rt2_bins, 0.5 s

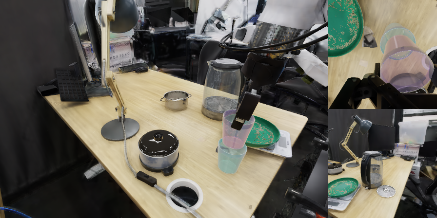R 362 144 168, 16 7 -98, -37 93 0, 74. Camera 209 526 406, 66 -58 -49, -67 -74 -2

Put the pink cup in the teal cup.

0 128 128 95 128 128 128 154
